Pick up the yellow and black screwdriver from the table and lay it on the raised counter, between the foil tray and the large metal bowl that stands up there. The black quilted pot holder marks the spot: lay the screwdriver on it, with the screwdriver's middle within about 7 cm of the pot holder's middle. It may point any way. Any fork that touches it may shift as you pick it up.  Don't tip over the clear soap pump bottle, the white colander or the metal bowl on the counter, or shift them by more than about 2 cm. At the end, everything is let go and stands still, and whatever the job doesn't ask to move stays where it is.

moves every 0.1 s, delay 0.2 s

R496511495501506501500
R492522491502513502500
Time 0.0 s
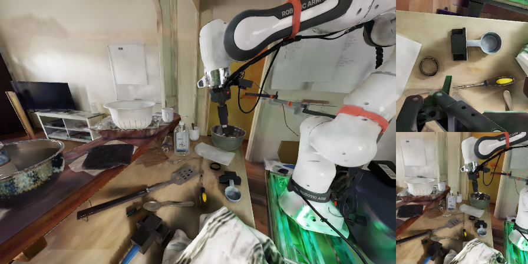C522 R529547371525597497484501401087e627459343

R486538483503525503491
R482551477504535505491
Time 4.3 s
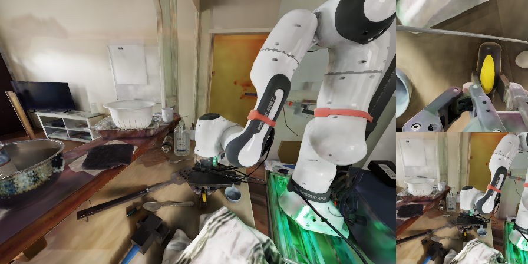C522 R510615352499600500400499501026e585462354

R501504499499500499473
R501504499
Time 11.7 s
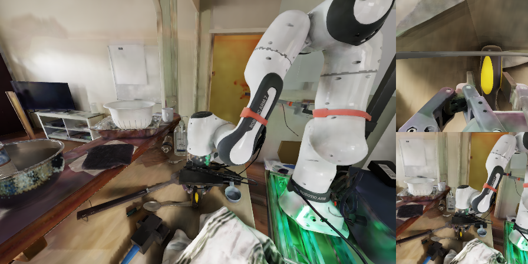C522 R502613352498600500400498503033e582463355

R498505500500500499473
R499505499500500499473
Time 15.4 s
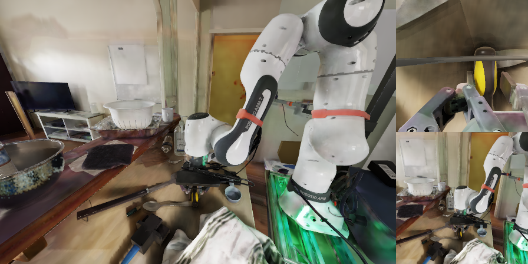C522 R500615352499600500400499503038e580464357

R502503501
R502503501
R501503501
R500502501
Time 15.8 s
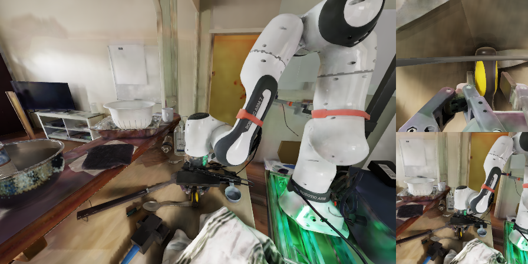C522 R501615352499600500400499503038e580464357

R500502501
R499502501
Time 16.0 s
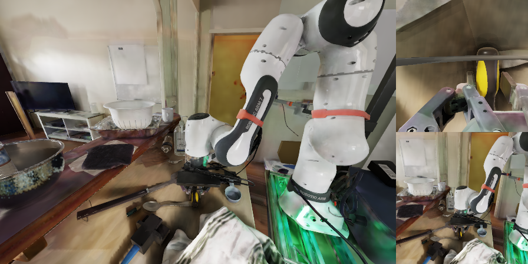C522 R501615352499600500400499503038e580464357

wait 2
R499502499
R499502499
R499501499
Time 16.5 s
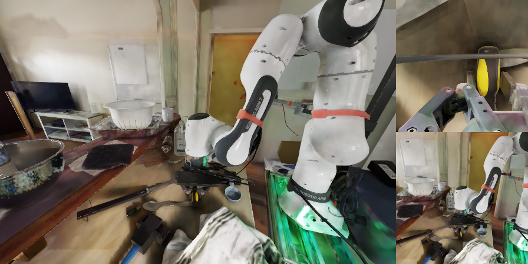C522 R501615352499600500400499503038e580464357

R498501499
R498500499
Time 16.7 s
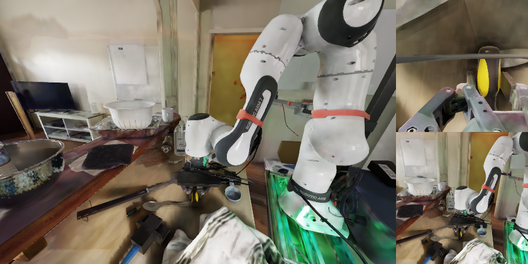C522 R501615352499600500400499502038e580464357

R498500499
R498500499
R498500499500501501461
R498500499500501501461
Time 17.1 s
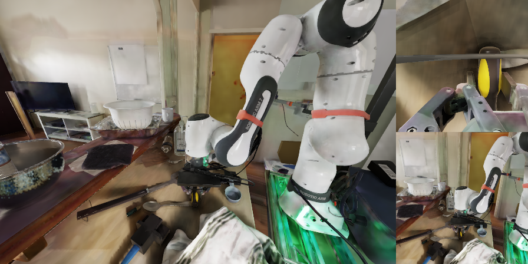C522 R502615352500600500400500502038e580464357

R498500499500501500464
R499500500500501500472
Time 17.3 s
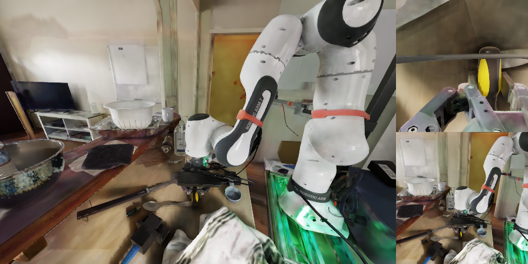C522 R501615352500600500400500502035e580464357

R499500500500501500472
R499500500500501500472
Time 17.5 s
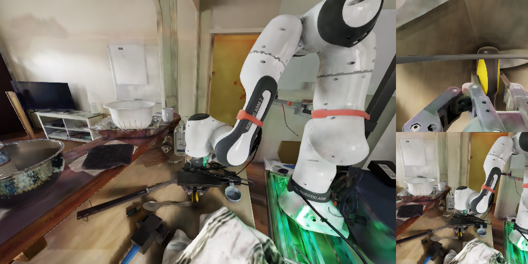C522 R501615352499600500400499502027e579464357

hold
hold
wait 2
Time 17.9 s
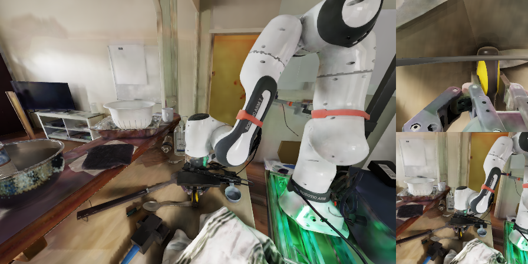C522 R501615352499600500400499503027e579464357

hold
hold
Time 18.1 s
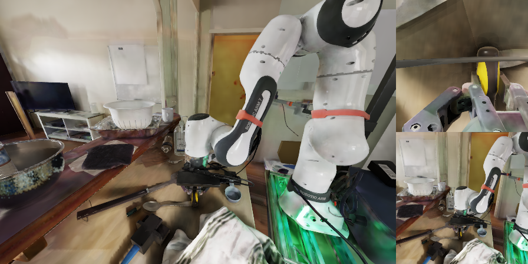C522 R501615352499600500400499503027e579464357

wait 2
R500491499
R499481499
R496464499
R494447499
R486430500501495499490
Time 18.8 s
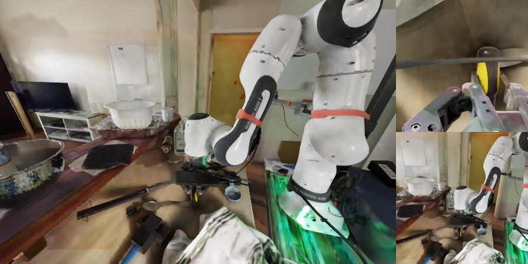C522 R500614352499600500400499504027e580464357

R480419500502491499490
R471418500502486499490
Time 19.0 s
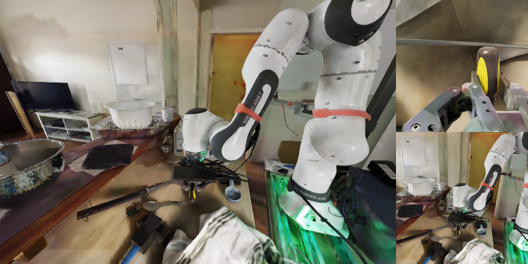C522 R498609353498600499400498505027e583463355

R465422499501482499490
R458431497500479499490
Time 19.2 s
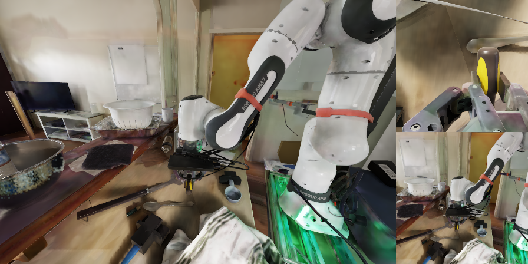C522 R493598354498600501400498502027e588461352

R453438497499478498490
R446446498499476497490
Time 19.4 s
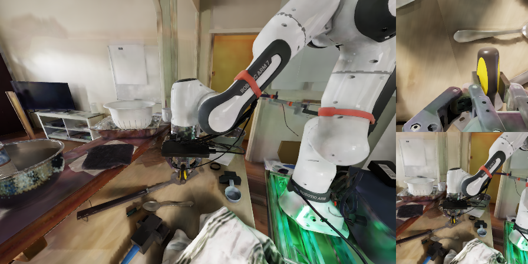C522 R487586354497600503400497494027e591460350

R439452499500475497490
R433460499500474497490
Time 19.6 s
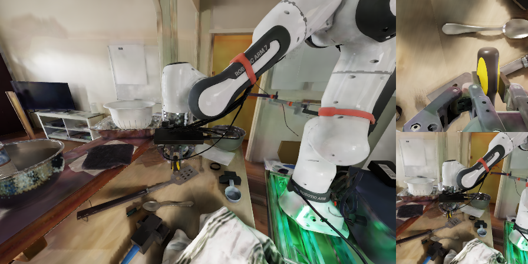C522 R480576355496600504401496484027e591460350

R429466499500474496490
R425471500499474496490
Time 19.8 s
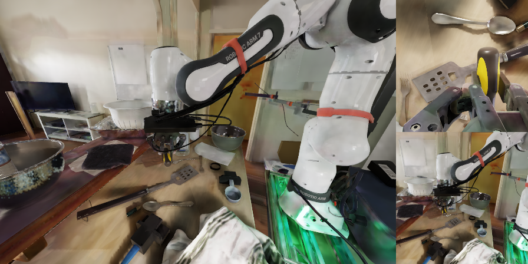C522 R471568355495600505404496473027e587461352

R422474500499475496490
R420479500499476496490
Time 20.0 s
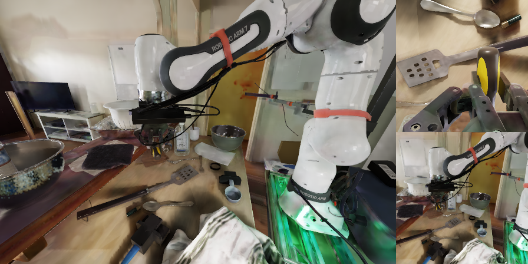C522 R461563356494600506408497462027e580464355

R418484501499478497490
R423494501498481497490
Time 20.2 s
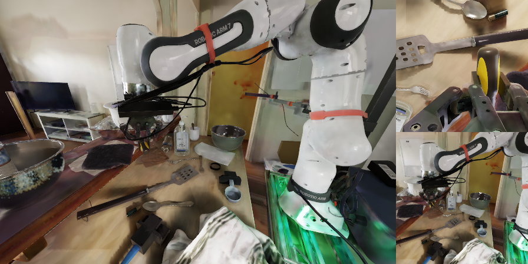C522 R450559357494600507412498452027e572468358

R429502501498484497490
R447513501498489496490
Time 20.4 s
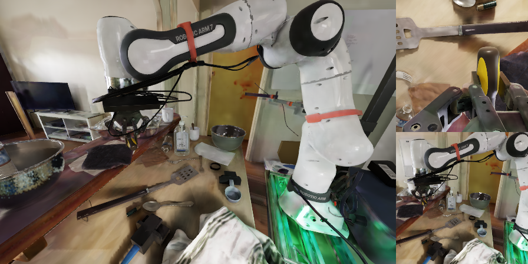C522 R441556357493600507416498445027e565472360

R463518500498493497490
R479514499498495497490
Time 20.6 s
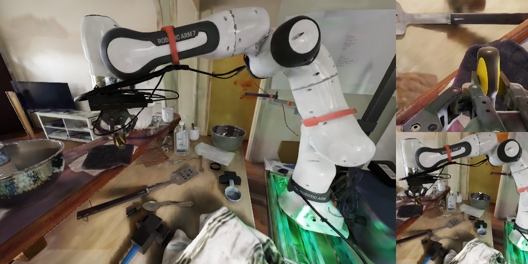C522 R429557358493600507421499439027e554482361

R491505500498495497490
R498496500499496498490
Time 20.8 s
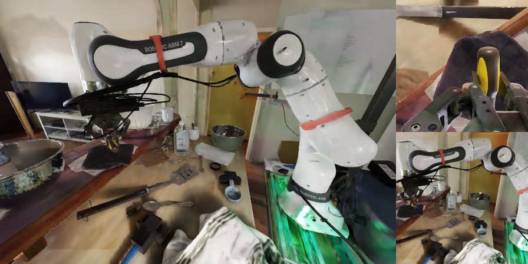C522 R423561358494600506422499437027e548489361

R502492501499496498490
R504492500499496498490
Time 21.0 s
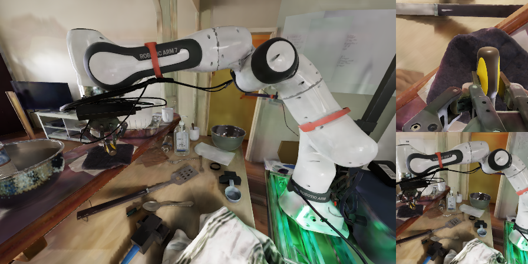C522 R421563358494600506422499437027e545492360

R505494500499496497490
R504496499499497498490
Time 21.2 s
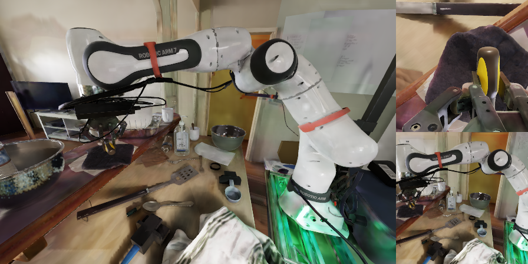C522 R421562358494600506422499437027e545492360

R503498499
R501501498
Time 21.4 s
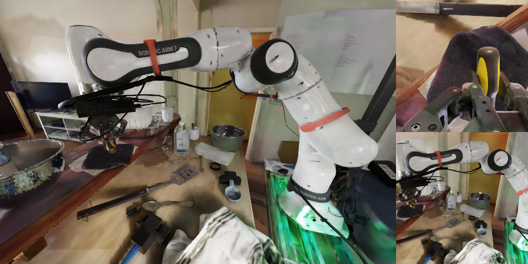C522 R421561358494600506423500436027e545492360

R501502498
R501501498
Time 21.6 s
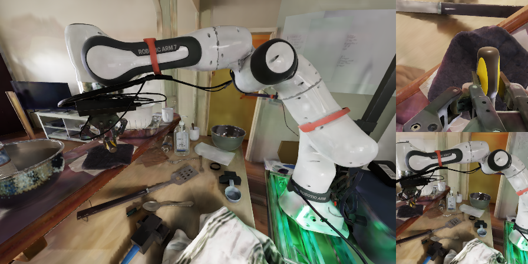C522 R421560358495600506424500435027e545492360

hold
hold
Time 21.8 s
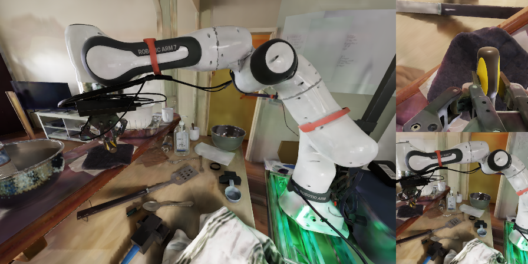C522 R422561358495600506425500434027e545492360

hold
hold
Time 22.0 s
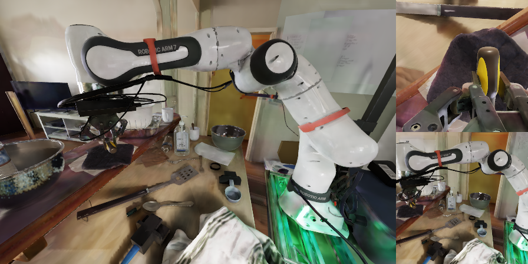C522 R422561358495600505424500434027e545492360

R496512501
R492524502
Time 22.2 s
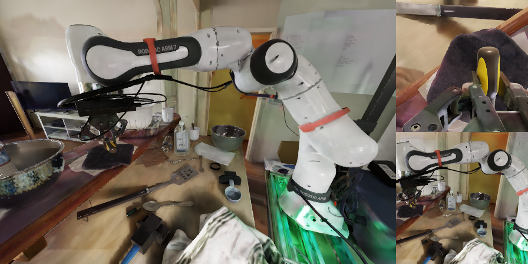C522 R422561357495600505424500435027e545492360

R492529502
R491530501
R491522500
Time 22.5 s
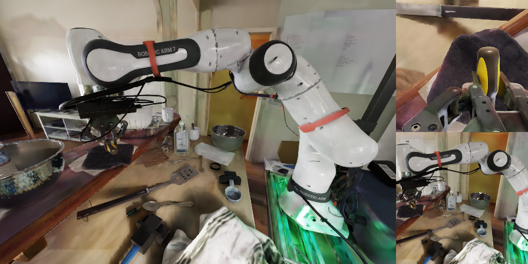C522 R422562358496600505424500435027e545493360

R492515499
R493508499
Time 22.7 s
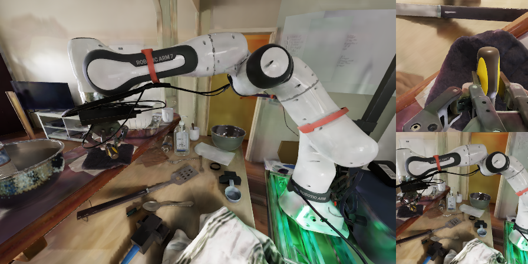C522 R421568358498600504424501435027e543495361

R494504499501499503490
R495502500
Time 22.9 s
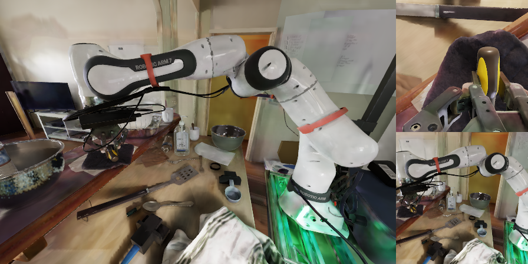C522 R421570358498600504424501435027e543496361

R495502500
R495502500
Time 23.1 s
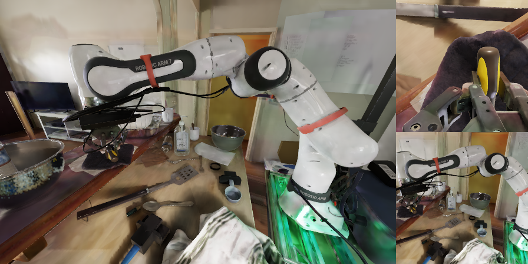C522 R421571358498600504424501435027e542496361

R496502500
R497503500
R499503501
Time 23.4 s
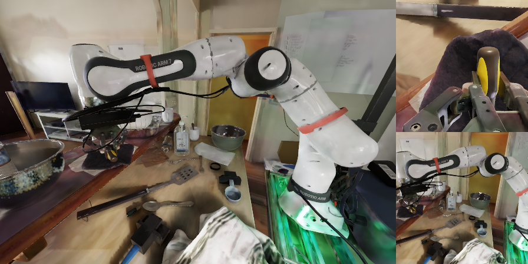C522 R420571358497600504424500435027e542496361

R501501501
R501500502
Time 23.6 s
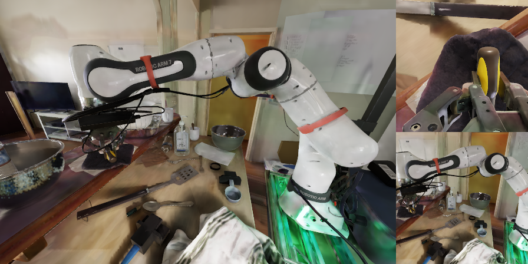C522 R419571358496600504425499434027e542496361

R502499502
R502498502
